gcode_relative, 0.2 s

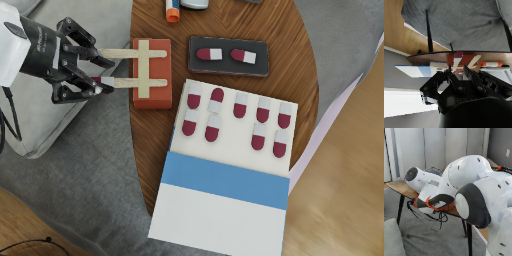R 530 -324 66, 9 -63 -77, 99 13 1, 42. Camera 299 -480 629, 27 0 -96, 10 -99 3

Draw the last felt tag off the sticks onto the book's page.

G91 G1 X0.0 Y0.3 Z-5.1 A0.0 B0.0 C0.0 S42.4
